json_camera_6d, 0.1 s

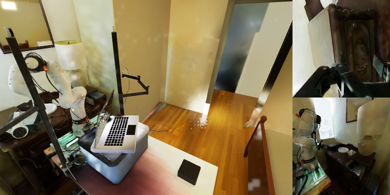R -1052 258 1139, -67 9 74, 29 94 16, 48. Camera 856, 0 -88 -47
{"arm": {"position": [-1.052, 0.258, 1.139], "rotation": [0.681, -0.319, 0.659, 0.291, 0.944, 0.156], "gripper": 0.048}}

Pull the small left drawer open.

{"arm": {"position": [-1.061, 0.276, 1.139], "rotation": [0.648, -0.333, 0.685, 0.253, 0.942, 0.219], "gripper": 0.048}}
